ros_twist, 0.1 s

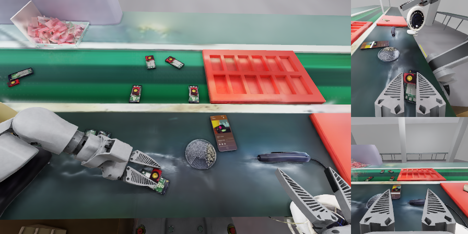R 332 -254 191, 92 2 -38, 1 -100 -1, 119. L 352 135 52, -20 -71 -68, -98 19 8, 43. Camera 273 76 569, 50 -2 -86, -1 -100 2

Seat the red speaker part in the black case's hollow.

right_twist: {linear: {x: 0.000, y: 0.000, z: 0.000}, angular: {x: 0.00, y: 0.00, z: 0.00}}
right_gripper: {position: 0.119}
left_twist: {linear: {x: -0.087, y: 0.007, z: -0.059}, angular: {x: -0.03, y: -0.17, z: -0.20}}
left_gripper: {position: 0.033}
